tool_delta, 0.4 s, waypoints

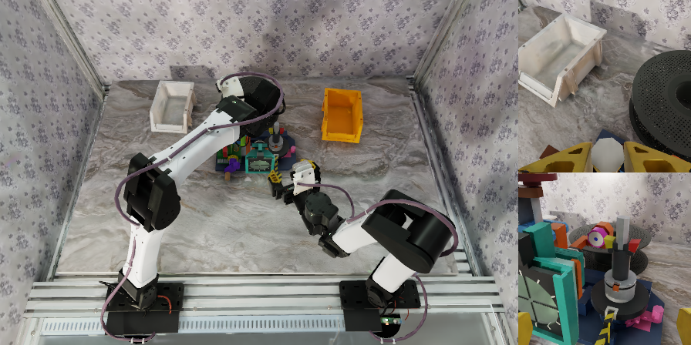R 68 804 467, -36 7 93, 93 -1 36, 79. L -101 722 613, -43 53 73, 87 3 49, 14. Camera 947, -1 87 49, 100 1 0

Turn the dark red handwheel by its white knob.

R500500500500500500501 L486537489494499499497
